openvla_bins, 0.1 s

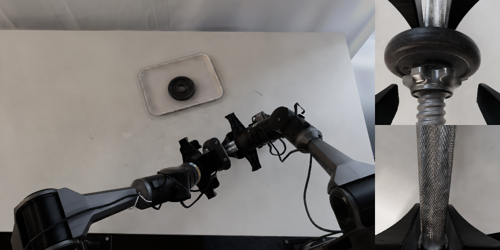R 113 69 876, -52 34 78, 44 89 -10, 25. L 48 103 842, 31 -6 95, 46 88 -9, 82. Camera 930, -1 -41 -91

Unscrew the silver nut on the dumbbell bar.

128 128 128 128 128 128 0 129 128 128 152 118 144 209
